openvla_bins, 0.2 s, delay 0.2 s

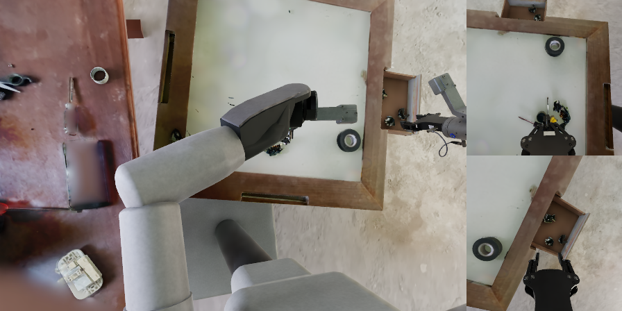R 573 -112 881, -11 -21 97, 94 -35 3, 49. L 157 -88 817, 11 2 99, 4 100 -3, 0. Camera 849, 17 -5 -98

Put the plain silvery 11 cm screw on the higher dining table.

128 128 128 128 128 128 179 128 128 129 128 128 128 0
